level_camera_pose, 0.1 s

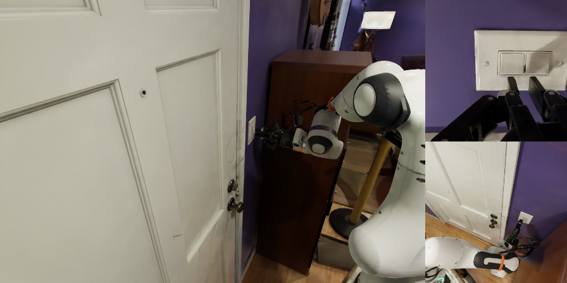R 194 497 927, -86 -1 51, 0 100 2, 20. Camera 609, -2 50 86, 100 4 0
R549624482414499551500600502020

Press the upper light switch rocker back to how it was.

R546626484413500550500600500020
